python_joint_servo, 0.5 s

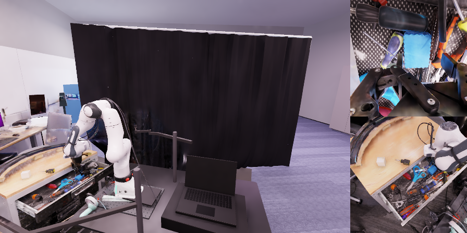R joints 11 9 -11 -148 5 157 -92, 444 -8 -62, -1 0 -100, -100 6 1, 60. Camera -738 932 755, 31 -92 -24, -95 -32 0
arm.servo_j([0.184, 0.163, -0.187, -2.577, 0.092, 2.733, -1.601])
arm.gripper.move(0.060)

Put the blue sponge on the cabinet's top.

arm.servo_j([0.180, 0.243, -0.168, -2.563, 0.117, 2.802, -1.599])
